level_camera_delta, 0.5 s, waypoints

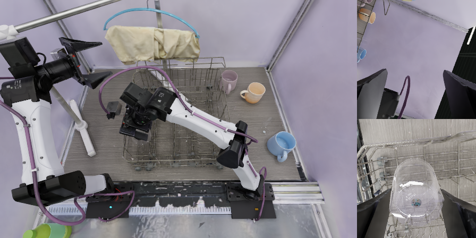R -163 631 317, -57 82 9, 8 -5 100, 71. L -241 387 433, 67 21 71, -7 -94 35, 89. Camera 856, -1 87 50, 100 1 0

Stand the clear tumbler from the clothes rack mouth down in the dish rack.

R481558507496502492459 L500500500500500500500
